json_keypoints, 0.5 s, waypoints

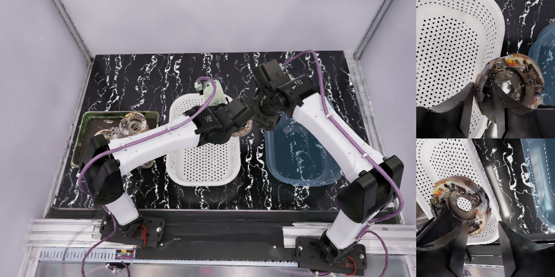R 309 -42 225, 40 21 -89, -25 -91 -33, 41. L 312 49 200, 76 10 -64, 33 -91 25, 27. Camera -161 -2 973, 47 10 -88, 13 -99 -4
{"right": {"points": [260.9, -68.1, 331.6, 317.1, -14.8, 235.0, 301.8, -69.9, 214.8]}, "left": {"points": [221.0, 37.1, 277.4, 320.0, 27.3, 206.3, 304.6, 69.8, 194.4]}}

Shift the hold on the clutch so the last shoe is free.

{"right": {"points": [266.0, -62.2, 310.4, 322.4, -8.7, 214.1, 307.2, -63.8, 193.7]}, "left": {"points": [221.0, 37.0, 275.7, 315.5, 38.9, 201.1, 309.1, 57.1, 196.1]}}
